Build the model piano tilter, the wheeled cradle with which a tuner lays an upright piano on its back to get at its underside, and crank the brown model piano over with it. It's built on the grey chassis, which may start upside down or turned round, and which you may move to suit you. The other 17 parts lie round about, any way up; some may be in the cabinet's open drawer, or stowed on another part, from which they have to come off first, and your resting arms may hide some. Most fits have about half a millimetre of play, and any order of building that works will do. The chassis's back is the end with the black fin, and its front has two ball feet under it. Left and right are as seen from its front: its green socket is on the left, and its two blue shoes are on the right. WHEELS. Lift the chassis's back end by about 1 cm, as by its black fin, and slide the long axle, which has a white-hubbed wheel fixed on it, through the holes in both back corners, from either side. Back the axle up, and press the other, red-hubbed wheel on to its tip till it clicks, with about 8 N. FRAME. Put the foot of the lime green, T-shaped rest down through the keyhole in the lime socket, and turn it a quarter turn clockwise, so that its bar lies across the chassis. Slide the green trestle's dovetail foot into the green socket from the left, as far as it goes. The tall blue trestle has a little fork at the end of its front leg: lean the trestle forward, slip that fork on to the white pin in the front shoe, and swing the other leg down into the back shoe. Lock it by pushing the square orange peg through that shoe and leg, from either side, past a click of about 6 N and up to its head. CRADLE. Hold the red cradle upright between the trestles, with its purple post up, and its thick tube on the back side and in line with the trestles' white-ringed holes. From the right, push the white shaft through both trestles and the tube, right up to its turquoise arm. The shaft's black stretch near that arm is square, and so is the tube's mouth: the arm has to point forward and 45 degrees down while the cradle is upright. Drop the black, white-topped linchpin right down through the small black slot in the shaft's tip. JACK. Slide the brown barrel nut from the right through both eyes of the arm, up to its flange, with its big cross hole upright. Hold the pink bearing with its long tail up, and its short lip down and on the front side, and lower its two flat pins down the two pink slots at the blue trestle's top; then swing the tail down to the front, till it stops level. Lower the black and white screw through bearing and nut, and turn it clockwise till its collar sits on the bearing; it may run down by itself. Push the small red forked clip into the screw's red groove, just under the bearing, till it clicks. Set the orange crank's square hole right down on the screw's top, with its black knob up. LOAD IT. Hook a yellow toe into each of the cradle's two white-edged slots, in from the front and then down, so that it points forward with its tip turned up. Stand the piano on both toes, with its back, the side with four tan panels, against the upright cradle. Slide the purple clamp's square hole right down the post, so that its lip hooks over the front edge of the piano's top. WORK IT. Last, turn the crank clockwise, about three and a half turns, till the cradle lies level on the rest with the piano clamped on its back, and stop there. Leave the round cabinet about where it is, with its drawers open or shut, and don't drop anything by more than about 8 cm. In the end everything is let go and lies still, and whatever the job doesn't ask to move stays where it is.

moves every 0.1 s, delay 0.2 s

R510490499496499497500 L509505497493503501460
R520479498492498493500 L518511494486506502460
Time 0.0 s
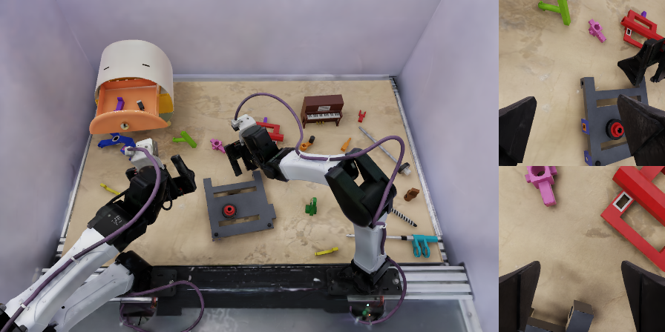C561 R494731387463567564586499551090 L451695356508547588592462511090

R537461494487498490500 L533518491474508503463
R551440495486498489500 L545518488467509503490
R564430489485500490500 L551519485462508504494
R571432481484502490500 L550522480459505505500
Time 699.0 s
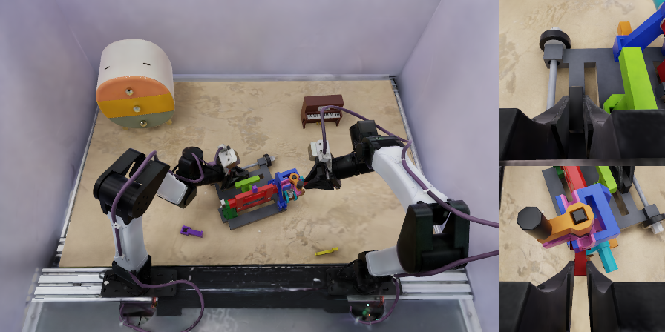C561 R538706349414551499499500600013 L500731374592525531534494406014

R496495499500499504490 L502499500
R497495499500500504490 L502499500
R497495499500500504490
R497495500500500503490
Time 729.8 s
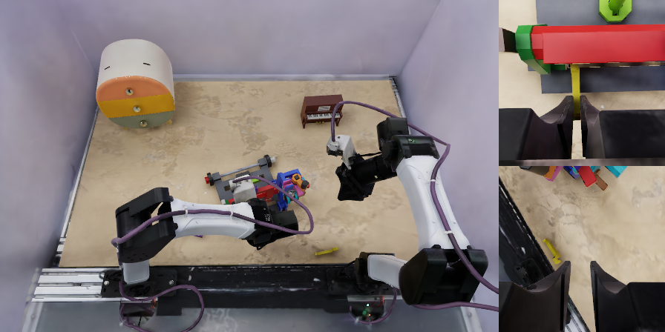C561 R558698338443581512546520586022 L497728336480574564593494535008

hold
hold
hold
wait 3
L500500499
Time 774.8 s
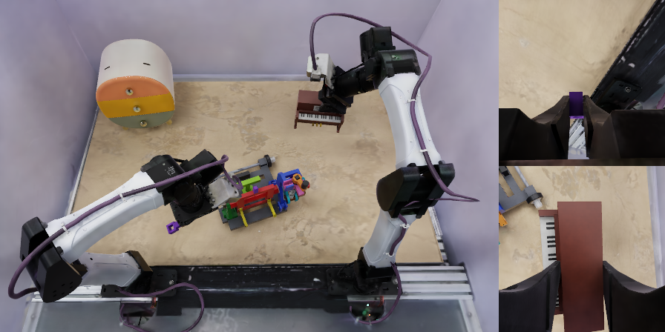C561 R544669389436571530514472595044 L461704327517598511553501415014

R461475421498492500490 L501493517508473485490
R461485421497490499490 L502496517507478487490
R460499423496488499490 L504498515505485491490
R460505427497487499490 L505499514504491494490
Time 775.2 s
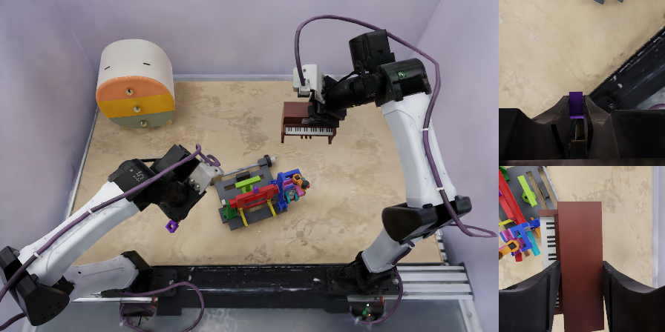C561 R533656368433569527505469595044 L460699329526594524572498431014

R460515430498485500490 L505500512503495496490
R459517434500484501490 L504501511503496497490
R460530444501485503490 L504501511503497497490
R461541453502487504490 L503501511503497498490
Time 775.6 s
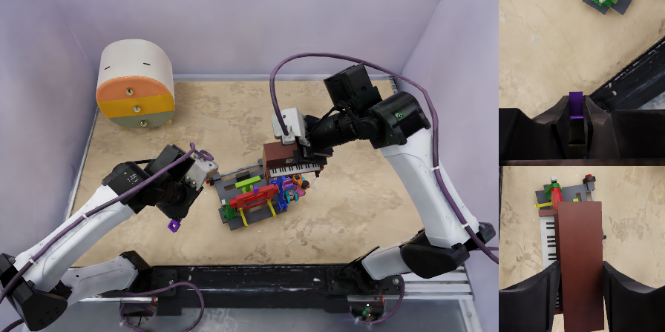C561 R522657341430571511486471595044 L460699330528592528577496437014

R470552475502493504490 L503501509503498498490
R475553492503498505490 L503500506
R480544508504502506490 L502501503
R482537513505503506490
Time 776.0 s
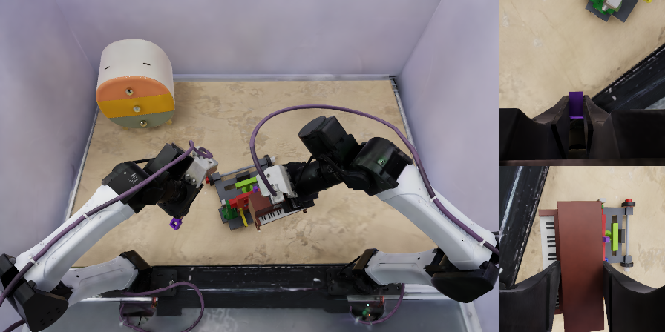C561 R516672323431572497469474591044 L461699332529591530579495438014

R482532513504502506490
R484531512504502506490
R485534512503501505490
R486535513503501505490
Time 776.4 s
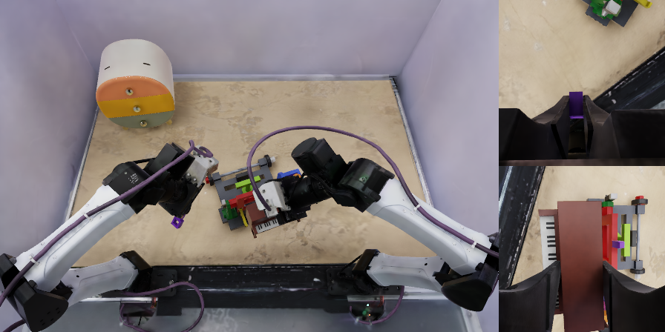C561 R514687324430571499470472591044 L462699333530590531579495438014

R486531514503501505490
R485526516503501505490
R486518515503501505490
R486514514503500505490
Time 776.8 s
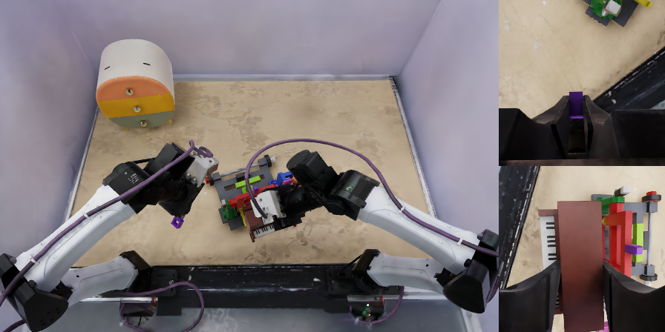C561 R513699325430571499471472591044 L462699333530590531579495438014

R488511510502499503490
R490509507
R491506505
R492505504
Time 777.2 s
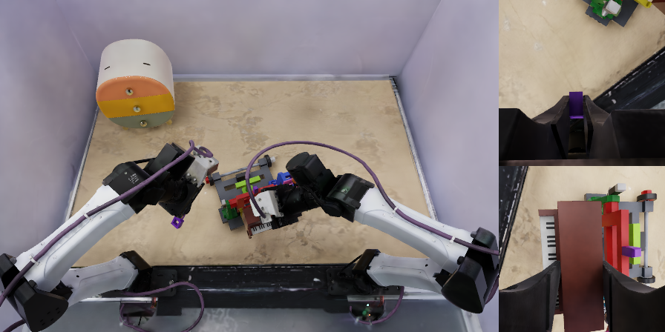C561 R512702328428570502472469591044 L462699333530590531579495438014

R492506503
R494506502
R496504500
R498501499
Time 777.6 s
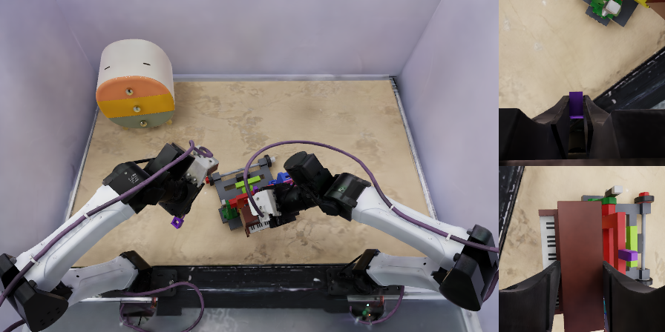C561 R510703329428569502472468591044 L462699333530590531579495438014

R499499499
hold
hold
hold
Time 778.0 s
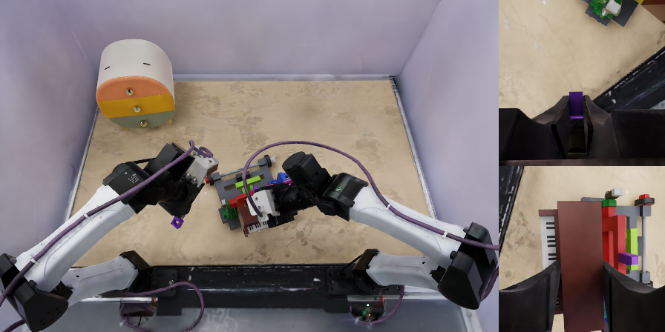C561 R510704329427568501472468591044 L461699333530590531579495438014

hold
R499501502
R498502505
R496504509
R495504512500501501490
R494501513
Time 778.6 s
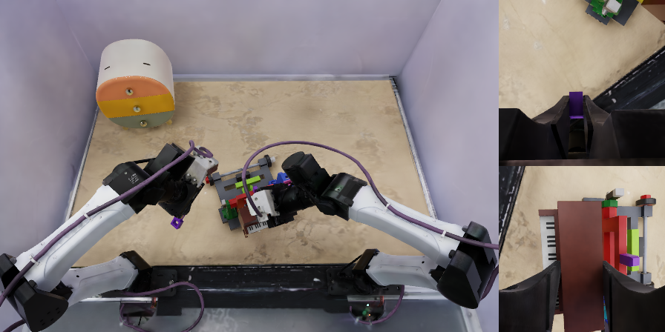C561 R509705329428569501471469591044 L461699333530590531579495438014

R494500511502500503490
R495501508502499503490
R496503506
R497505505
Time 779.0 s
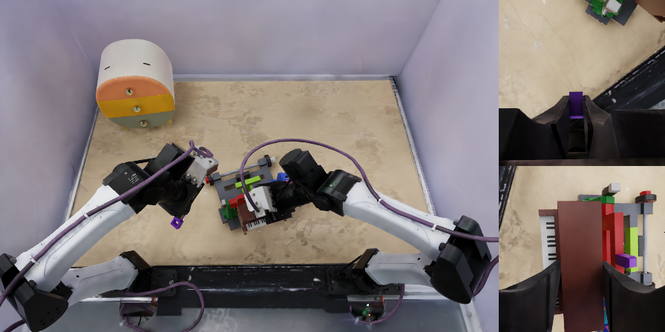C561 R509707332428569501472470591044 L461699333530590531579495438014

R498507504
R498504503
R499502502
hold
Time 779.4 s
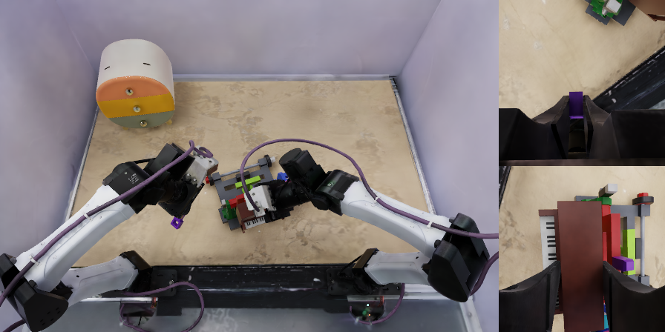C561 R508708333427568501472468591044 L461699333530590531579495438014

hold
hold
hold
R500502501
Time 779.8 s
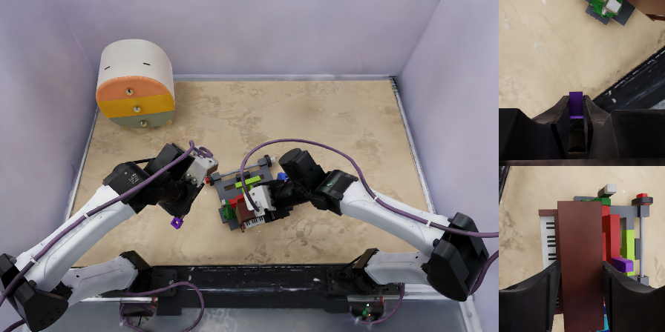C561 R507708334426568501472468591044 L461699333530590531579495438014

R499503502
R499504502
R499505502
R499505502
R499505502
R499504502
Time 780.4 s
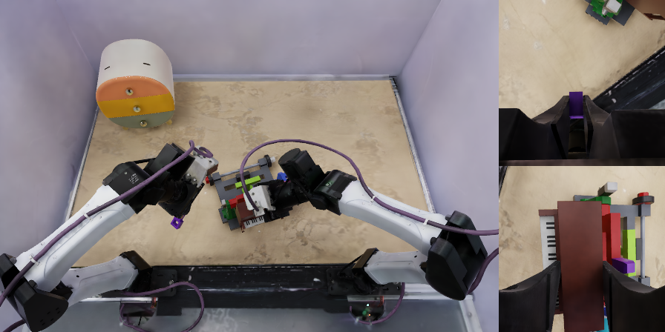C561 R507710334426568501472468591044 L461699333530590531579495438014

R499503501
hold
hold
hold
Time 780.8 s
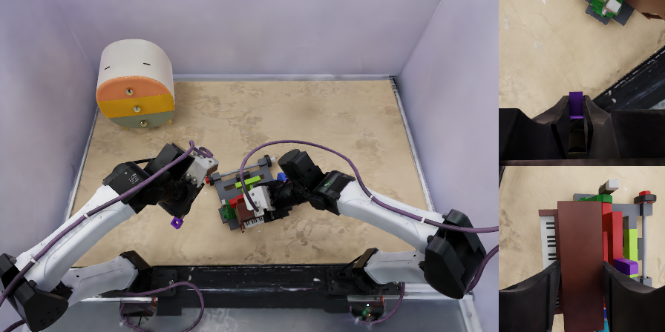C561 R507711335426568501472468591044 L461699333530590531579495438014

hold
R499500501
R499500502
R499500503
R498500503
R499500503
R499500503
R499500503
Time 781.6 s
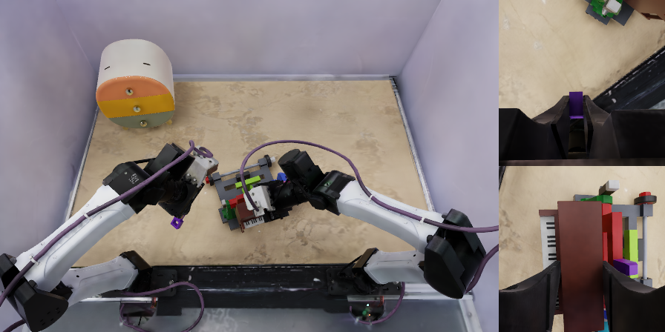C561 R507711334426567500472469591044 L461699333530590531579495438014

R499500503
R499499503
R499499503
R499499503
R499499503
R500499502
R501499500
R501499500500501500514
R501499500500501500508
R501499500500501500508
R502500499
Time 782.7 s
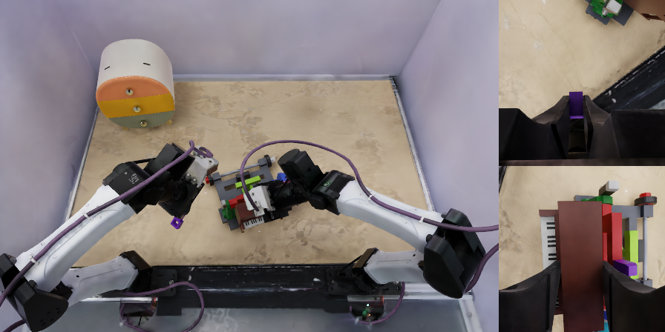C561 R507711335426567500472468591049 L461699333530590531579495438014

R503500499
R503501499
R502501499
R502501499
R502501499
R502500499
R502501499
R502501499
R502500499
R502501499
R502501499
R502500499
R502501499
hold
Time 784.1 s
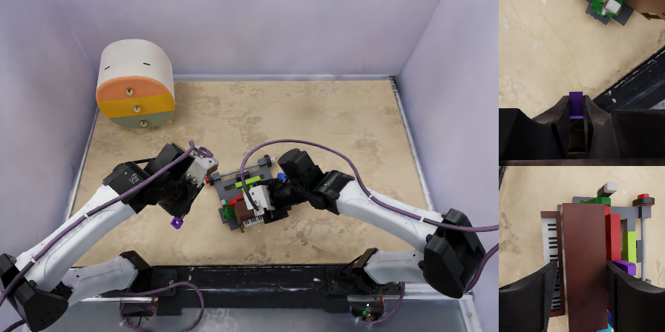C561 R507711335425567500472468591052 L461699333530590531579495438014

hold
hold
hold
R503494498
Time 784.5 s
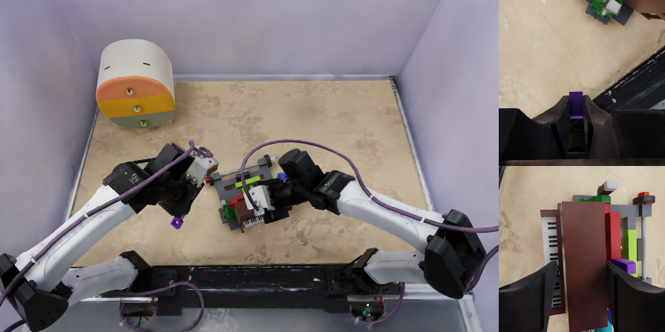C561 R507711335426567501473468591052 L461699333530590531579495438014

R505488497
R509477496499500500500
R511467496498500500500
R510461501493505501500
R508461503487508501500
R506466503479514501500
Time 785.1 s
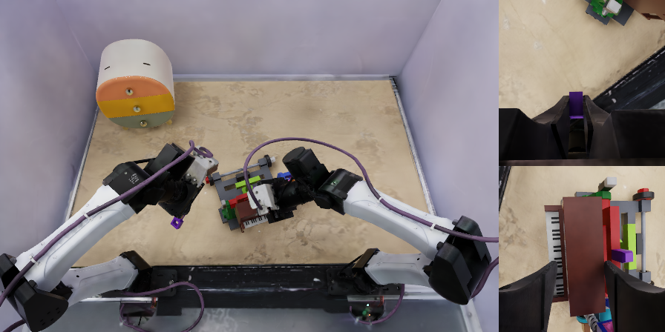C561 R510706334427568502474469591052 L461699333530590531579495438014

R503470502472517501500
R501472504464521501500
R500473505458524501500
R500472506454527502500
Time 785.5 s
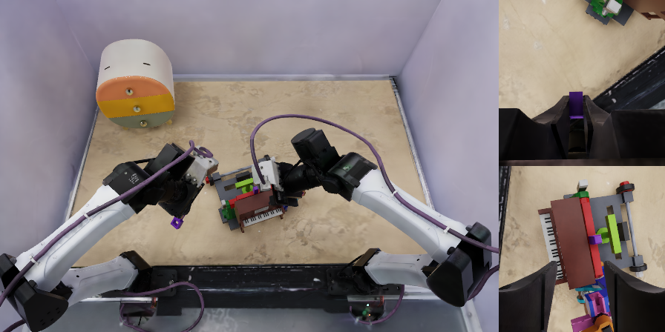C561 R512693337426567505489481597052 L461699333530590531579495438014

R499471505453528503500
R498472503452528504500
R498474503451528505500
R497477504451528505500
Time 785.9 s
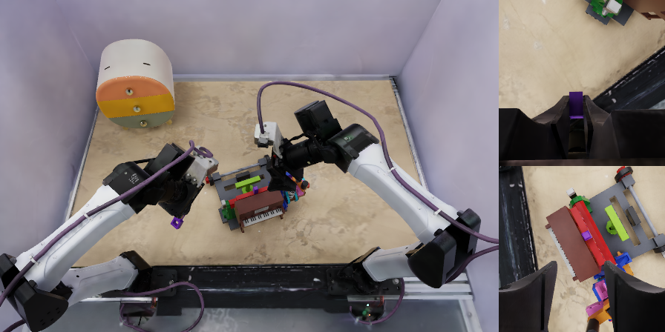C561 R512683342426567502518516597052 L461699333530590531579495438014

R497479505451528505500
R496481506451527506500
R496481507451527507500
R496483508451527507500 L509492507503503494490
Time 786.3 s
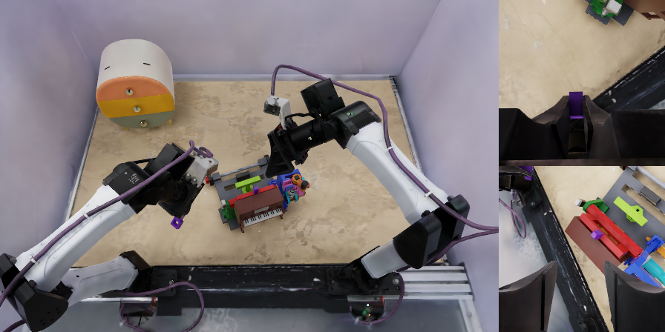C561 R511676347424565499544553573052 L461699333530590531579495438014

R495483510451526507500 L519484513507506488490
R495485511451525508500 L535469525514512479490
R495486513451525508500 L548456534521518471490
R495488514450525508500 L557445539527522467490
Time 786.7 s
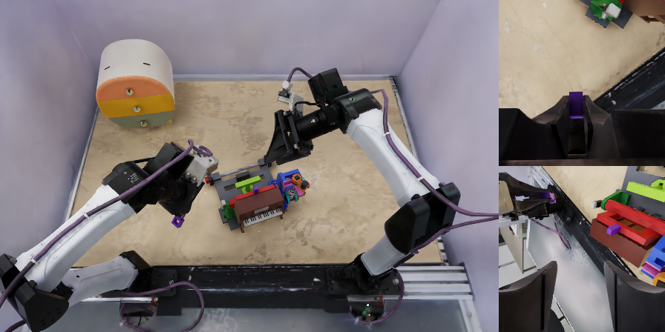C561 R511672352421561495558576529052 L463698334532589532578494438014

R495488515450524508500 L562437542532525465490
R495489516450523509500 L563434541536528466490
R496490517449522509500 L563433540538529468490
R496491517449521509500 L561435538540529471490
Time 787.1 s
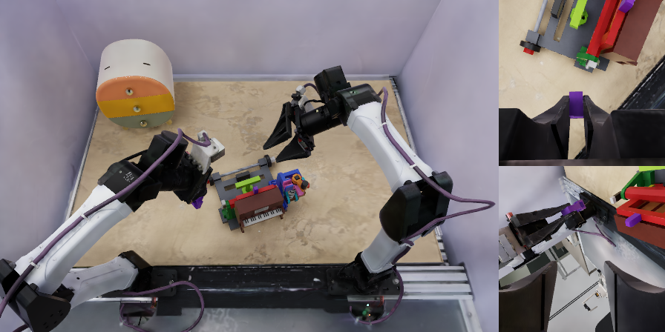C561 R510670358417556491556580478052 L475689344558571540565488425014

R496494518448520508500 L559437535541529473490
R496495516450518508500 L554442532540527476490
R497496516454516508500 L547443528539525478490
R498496513461512507500 L538448521535520482490
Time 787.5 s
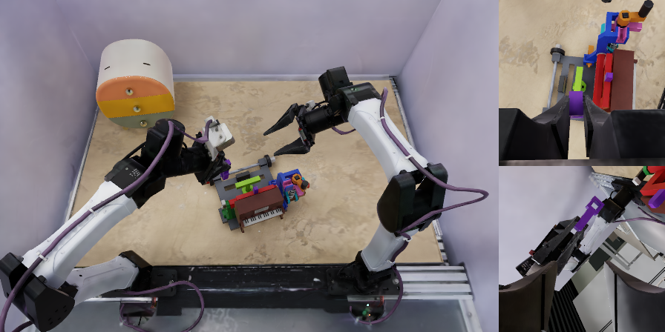C561 R510668365413548489543563435052 L491676354582541540544500410014

R498496512468509507500 L530453515530517485490
R498497508477505506500 L519463507523512489490
R499497505485503506500 L511472502516509492490
R499497503490501506500 L505479500511506494490
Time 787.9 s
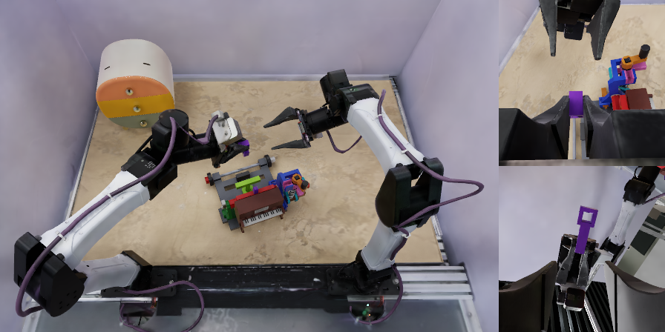C561 R510668369410542487531539413052 L501667361592520534530518406014

R500498502493500505500 L503484499508504496490
R500498502494500505500 L502487499507503497490
R500498501495499505500 L502490499506503497490
R500499501495499504500 L501491499505502498490
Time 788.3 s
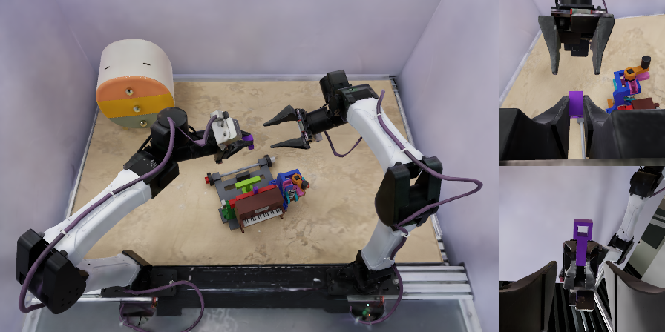C561 R510668370410540486529534410052 L503663362594513531527523407014

R499501501496499503500 L500494499503502498490
R499500500497499502500 L500497499
hold
R500498499
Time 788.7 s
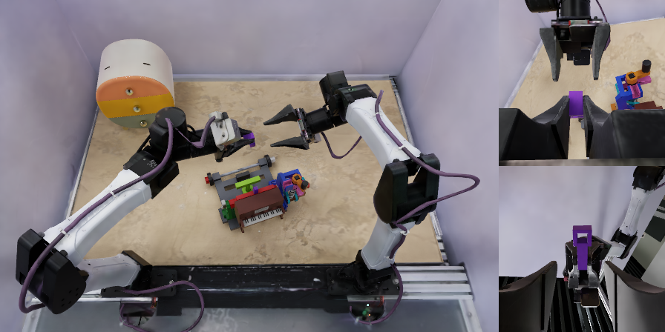C561 R510668371408536484528531409052 L504661362595510529526527407014

hold
hold
hold
hold
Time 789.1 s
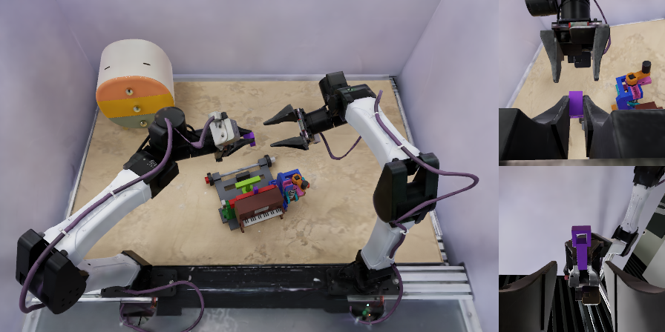C561 R510668371408535483528530409052 L504661362595509529525527407014

R495500498502500501500
R489501497502499502500
R482503495501498502500
R478503493501498502500
R476501492502498503500
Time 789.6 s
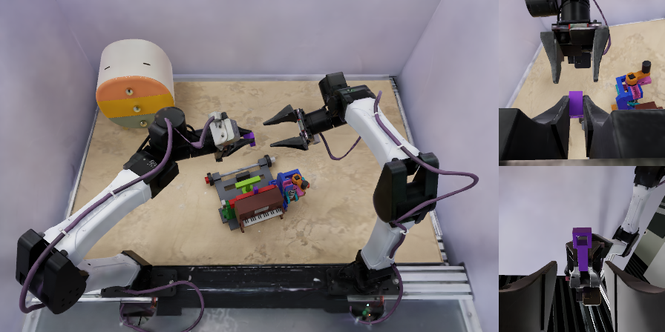C561 R509669371408535484527529408052 L504661362595509529525527407014

R479500493502499502500
R483497495503500502500
R486493495504500502500
R487494494504500502500
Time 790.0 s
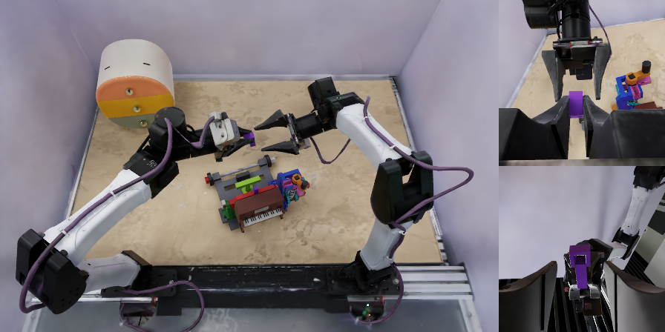C561 R503672370408534482528527408052 L504661362595509529525527407014

R490493493504500501500
R490493493505500501500
R490492492505500501500
R490493492505500501500
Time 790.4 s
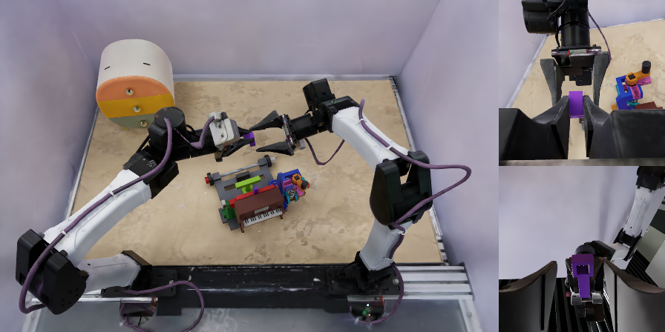C561 R501673370407533482528527408052 L504660362595509529525527407014

R492493493505500500500
R495493494505500500500
R497493495505500500500
R497493494505500500500
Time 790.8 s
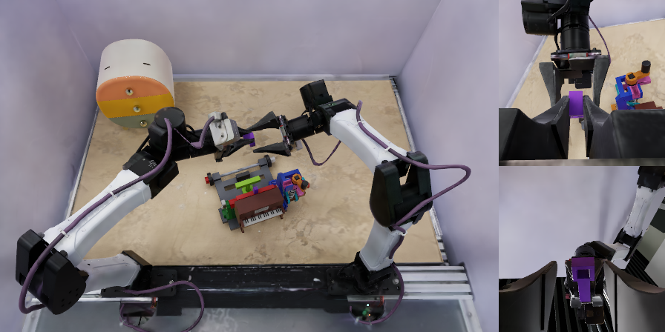C561 R499673370407532481528528408052 L504661362595510529525527407014

R497493494504500500500
R497494495504500499500
R498496497503501499500
hold
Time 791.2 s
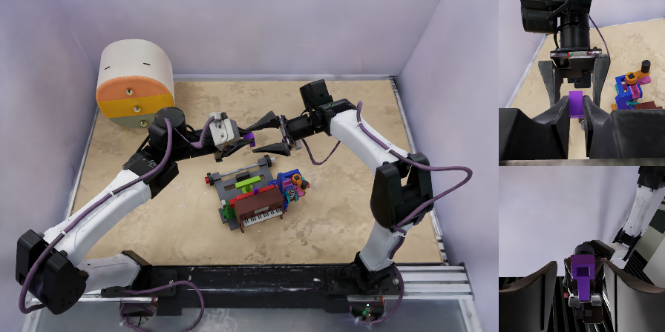C561 R499672369407532482528530409052 L504661362595510529525527407014

R500503501
R500504501
R500503501
hold
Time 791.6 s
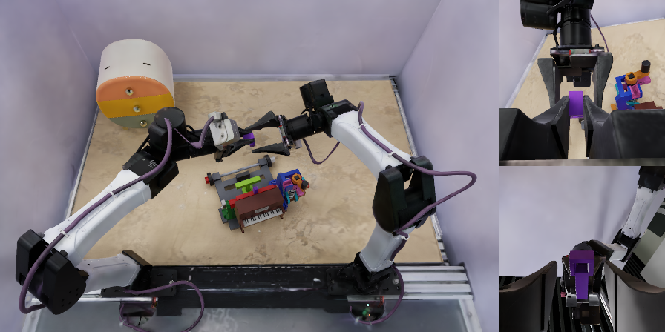C561 R498671368407533483528532409052 L504661362595510529525527407014

hold
hold
R500500500500499500460
R500500500500499500460
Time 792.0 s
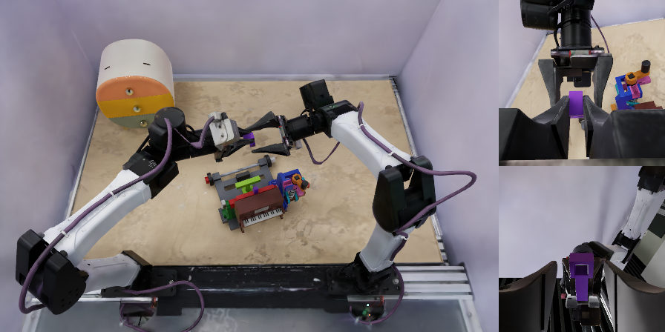C561 R498671368407533483528532409052 L504661362595510529525527407014

R500500500500499500460
R500500500500500500477
R500500500500500500477
R500500500500500500477
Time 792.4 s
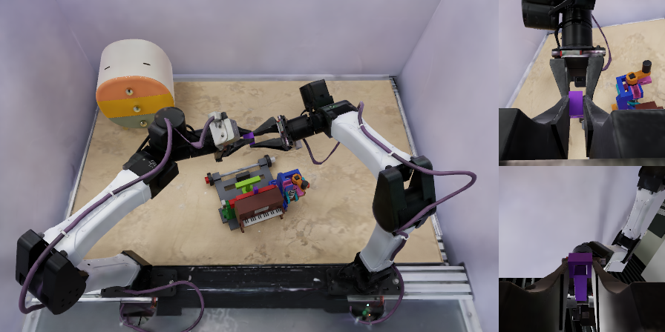C561 R499671368407533483528532409024 L503661362595510529526527407014

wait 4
L500500500500500500514
L500500499500500500514
L500500499500500500513
hold
hold
